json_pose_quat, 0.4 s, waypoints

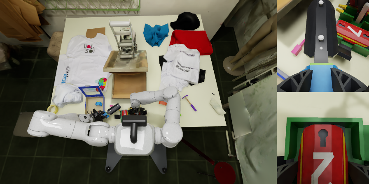R 200 3 23, -34 -6 -94, -16 99 -1, 64. L 175 280 133, 35 -45 -82, -79 -61 0, 30. Camera -15 -31 1343, 32 2 -95, 2 -100 -1
{"right": {"position": [0.200, 0.003, 0.023], "rotation": [0.177, 0.079, -0.981, 0.018], "gripper": 0.064}, "left": {"position": [0.175, 0.280, 0.133], "rotation": [0.131, 0.858, -0.419, 0.268], "gripper": 0.030}}

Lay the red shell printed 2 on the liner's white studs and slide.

{"right": {"position": [0.214, 0.018, 0.128], "rotation": [0.181, 0.045, -0.982, 0.004], "gripper": 0.062}, "left": {"gripper": 0.000}}
